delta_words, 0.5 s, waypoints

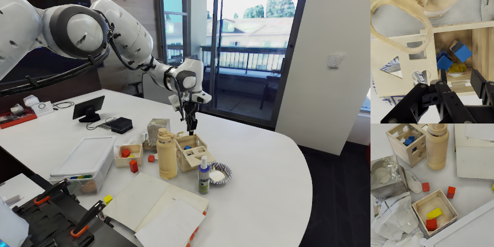R 13 445 795, -6 100 -1, -23 0 97, 39. Camera 658, -1 45 89, 100 2 0

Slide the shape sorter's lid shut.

R right 5 down 21 near 4 ccw 6
